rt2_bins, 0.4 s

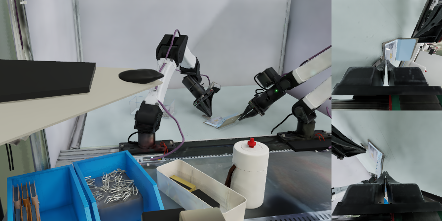R 156 -111 44, 45 53 -72, -47 -54 -69, 0. L 263 -4 29, -45 -59 -67, -61 -34 72, 2. Camera -1033 393 534, 93 -14 -35, -15 -99 0

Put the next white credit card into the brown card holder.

0 128 128 128 128 128 128 255 127 128 127 128 128 127 251
